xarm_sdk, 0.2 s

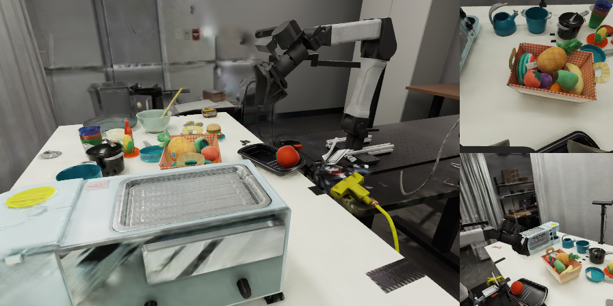R 386 -11 244, 76 -5 -64, -5 -100 1, 73. Camera 758 749 441, -30 -87 -40, -94 33 0
arm.set_servo_cartesian([386.4, -11.1, 243.8, 179.3, -49.9, -2.5])
arm.set_gripper_position(841)

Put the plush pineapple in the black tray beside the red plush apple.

arm.set_servo_cartesian([433.6, -33.8, 233.3, 177.0, -53.5, -9.7])
